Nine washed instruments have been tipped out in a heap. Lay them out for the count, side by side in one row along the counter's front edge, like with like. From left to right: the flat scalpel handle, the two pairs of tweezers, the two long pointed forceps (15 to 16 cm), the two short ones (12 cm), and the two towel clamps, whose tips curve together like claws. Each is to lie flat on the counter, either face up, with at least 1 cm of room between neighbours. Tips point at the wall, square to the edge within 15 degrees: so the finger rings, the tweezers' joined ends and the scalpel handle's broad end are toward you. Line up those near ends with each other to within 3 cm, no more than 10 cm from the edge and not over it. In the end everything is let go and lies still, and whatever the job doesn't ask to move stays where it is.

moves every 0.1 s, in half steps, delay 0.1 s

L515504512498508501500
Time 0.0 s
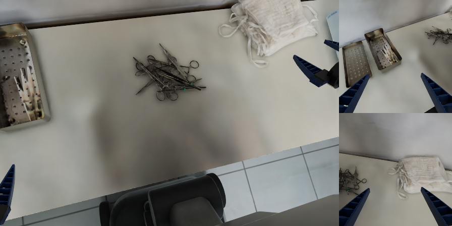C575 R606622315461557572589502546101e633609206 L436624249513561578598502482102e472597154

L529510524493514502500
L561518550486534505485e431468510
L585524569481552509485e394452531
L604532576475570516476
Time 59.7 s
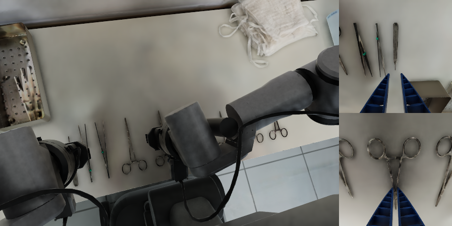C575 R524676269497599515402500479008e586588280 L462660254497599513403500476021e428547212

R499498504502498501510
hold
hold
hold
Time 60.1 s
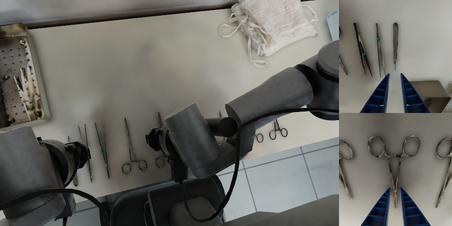C575 R524676269496599515402500479018e584585282 L462660254497599513403500476021e428547212

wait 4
R500482500
R500462500
R508424502e497440532
R518396503e503416542
R554398521500498500500
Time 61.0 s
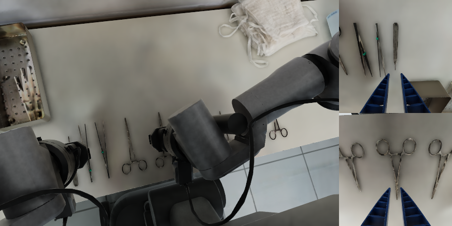C575 R526666268497599514402500480018e587579285 L462660254497599513403500476021e428547212

R588416526
R620454532499500498500
R628482531e624436517
R637498529496500499500e632434501
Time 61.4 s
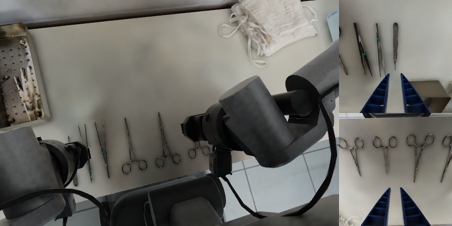C575 R545652273497599513402500478018e603566291 L462660254497599513403500476021e428547212

R638498533497500497500
R638498533
R637500529496502499500
R640502527494504498500
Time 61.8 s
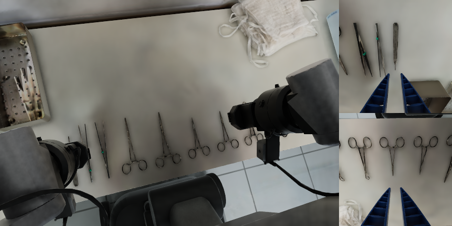C575 R572651280497599511403500477018e631554287 L462660254497599513403500476021e428547212

R641502530497504497500
R634502526
R626502524496506499500e583464408
R595502517496506499500e554478432
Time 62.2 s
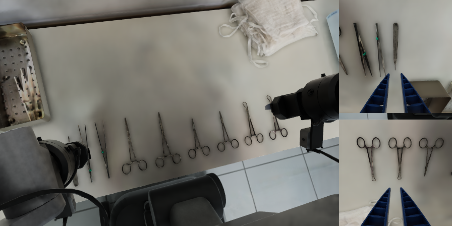C575 R598651286497600509403499476018e652544272 L462660254497599513403500476021e428547212

R567502514499506498500
R528502503
R512502501
hold
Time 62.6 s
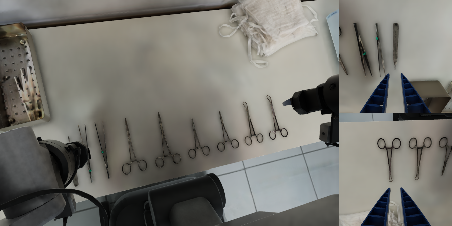C575 R609651288498600508402500478018e659541263 L462660254497599513403500476021e428547212

hold
hold
hold
hold
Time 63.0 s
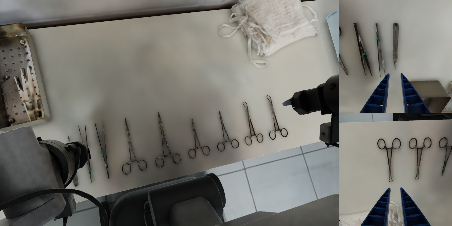C575 R609652288498600508402500478018e659541263 L462660254497599513403500476021e428547212

hold
hold
hold
hold
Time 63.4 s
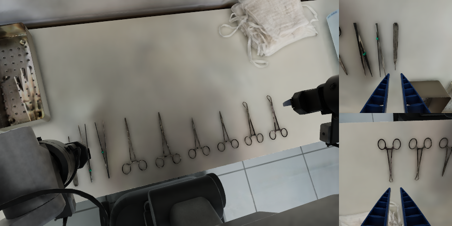C575 R609652288499600508402500478018e659541263 L462660254497599513403500476021e428547212

hold
hold
hold
